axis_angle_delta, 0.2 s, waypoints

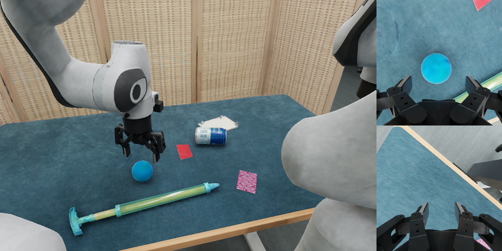R 242 -530 184, -1 0 -100, -62 78 0, 42. L 404 51 96, 1 2 -100, -51 -86 -2, 85. Camera -147 54 543, 82 -22 -53, -26 -97 0

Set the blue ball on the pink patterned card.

right position: 0.0 0.0 0.0; gripper: 4.2
left position: 0.5 0.7 0.2; rotation: -0.85 0.14 -0.51 1.6; gripper: 8.5
